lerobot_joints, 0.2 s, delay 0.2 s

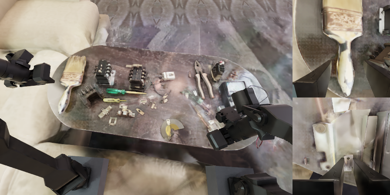R joints 8 74 37 -54 0 -15, 174 -255 19, -1 0 -100, 40 -92 0, 9. L joints 39 109 92 -71 23 35, 326 455 111, 27 -29 -92, 2 -95 31, 45. Camera 51 45 590, 43 3 -90, 6 -100 0
{"right_j1.pos": 8.3, "right_j2.pos": 74.1, "right_j3.pos": 37.3, "right_j4.pos": -54.0, "right_j5.pos": 0.1, "right_j6.pos": -15.2, "right_grip.pos": 10, "left_j1.pos": 39.1, "left_j2.pos": 109.3, "left_j3.pos": 91.7, "left_j4.pos": -71.1, "left_j5.pos": 23.4, "left_j6.pos": 35.0, "left_grip.pos": 52}

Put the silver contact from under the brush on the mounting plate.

{"right_j1.pos": 8.3, "right_j2.pos": 74.3, "right_j3.pos": 36.8, "right_j4.pos": -53.4, "right_j5.pos": 0.1, "right_j6.pos": -15.3, "right_grip.pos": 0, "left_j1.pos": 39.1, "left_j2.pos": 109.3, "left_j3.pos": 91.7, "left_j4.pos": -71.1, "left_j5.pos": 23.4, "left_j6.pos": 35.0, "left_grip.pos": 52}
